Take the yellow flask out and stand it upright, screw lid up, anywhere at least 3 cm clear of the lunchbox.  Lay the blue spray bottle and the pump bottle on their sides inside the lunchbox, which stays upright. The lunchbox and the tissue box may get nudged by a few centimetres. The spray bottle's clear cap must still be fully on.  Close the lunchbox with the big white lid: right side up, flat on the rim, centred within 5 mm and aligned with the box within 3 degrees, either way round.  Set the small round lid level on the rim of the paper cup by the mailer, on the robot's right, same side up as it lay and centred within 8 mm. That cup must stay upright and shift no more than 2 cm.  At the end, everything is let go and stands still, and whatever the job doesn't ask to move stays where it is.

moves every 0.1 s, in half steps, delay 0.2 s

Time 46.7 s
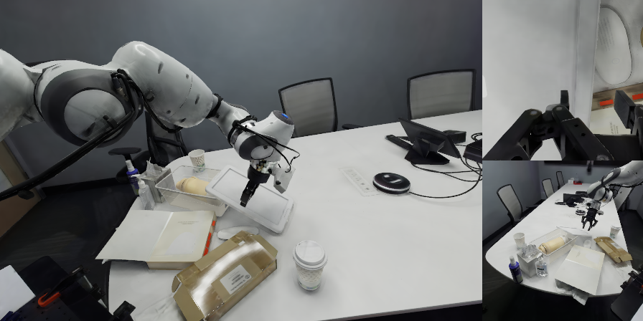C528 R485632420461591516459498409050e432512341

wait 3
R494518504
R487534508
R480546510
R479552512
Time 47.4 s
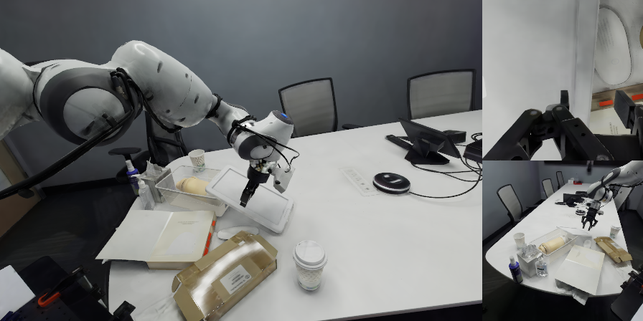C528 R484632420461591516459498409050e432512341

R483550513
R487544513
R492536510
R494528511
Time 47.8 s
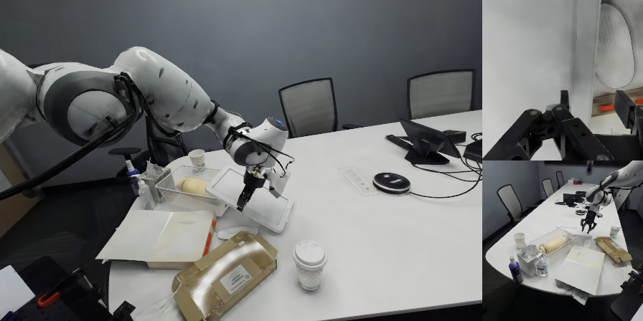C528 R481637420461591515459497409050e431513343

R499520510
R501516511
R501512511
R501512511
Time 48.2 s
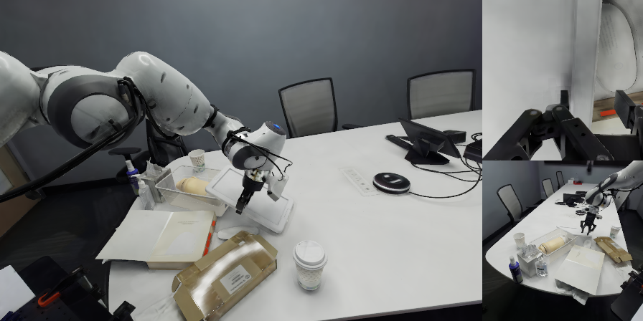C528 R480640420462591514459497409050e431515343

R501512511
R501512511
R501512511
R501508511
R502504511
R506500508
